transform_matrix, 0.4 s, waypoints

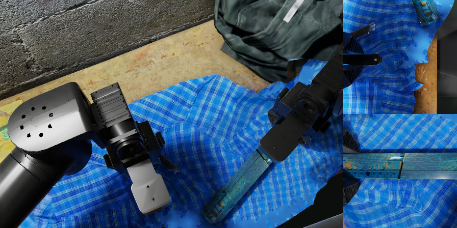R 275 -269 44, -1 -1 -100, 91 41 -1, 45. L 307 33 71, -14 -4 -99, -1 100 -4, 17. Camera 158 38 865, 27 -12 -95, -39 -92 0
right matrix: -0.413 0.911 -0.009 0.275 0.911 0.413 -0.005 -0.269 -0.001 -0.011 -1.000 0.044; gripper: 0.045
left matrix: -0.990 -0.009 -0.141 0.307 -0.004 0.999 -0.038 0.033 0.142 -0.037 -0.989 0.071; gripper: 0.017

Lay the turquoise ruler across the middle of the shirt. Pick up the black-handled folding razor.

right matrix: -0.831 0.556 0.004 0.333 0.556 0.831 0.002 -0.163 -0.002 0.003 -1.000 0.046; gripper: 0.000
left matrix: -0.868 -0.388 -0.310 0.321 -0.346 0.920 -0.185 0.032 0.356 -0.053 -0.933 0.097; gripper: 0.000
